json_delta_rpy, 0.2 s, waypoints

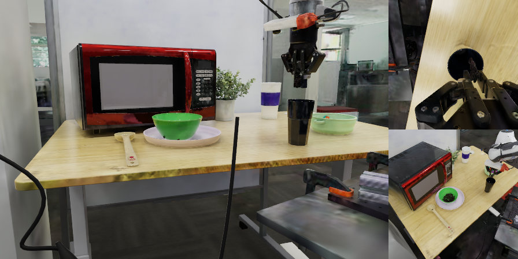R 384 -64 179, 0 -1 -100, 100 0 0, 20. Camera -178 673 219, 82 -54 -20, -55 -84 0

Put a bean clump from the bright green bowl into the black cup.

{"arm": {"position": {"x": -10.7, "y": 0.4, "z": -2.0}, "rotation": {"roll": 0.3, "pitch": 0.1, "yaw": 0.9}, "grip": 0.00}}
